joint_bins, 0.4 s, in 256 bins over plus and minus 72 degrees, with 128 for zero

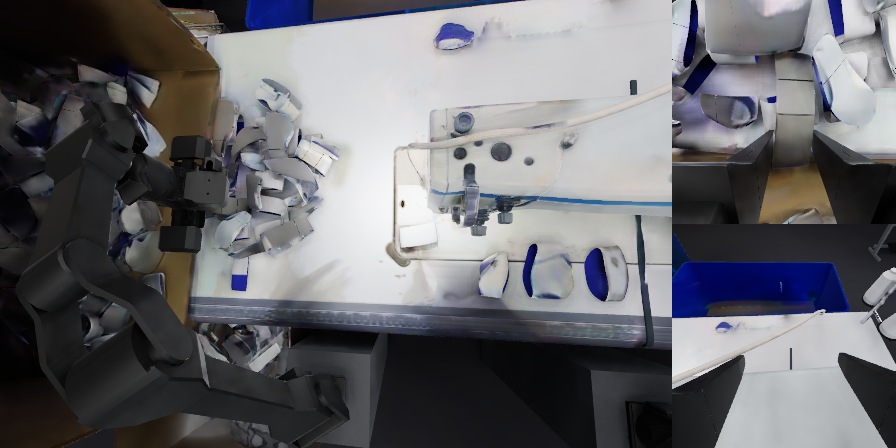R joints 0 72 82 -49 -1 1, 357 -230 311, 78 1 -63, 0 -100 -2, 86. L joints 35 118 88 -62 0 125, 313 448 35, -1 -1 -100, -100 1 1, 33. Camera 188 111 588, 16 19 -97, 3 -98 -18

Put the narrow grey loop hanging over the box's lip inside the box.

128 128 128 128 128 128 255 128 127 130 125 128 128 67
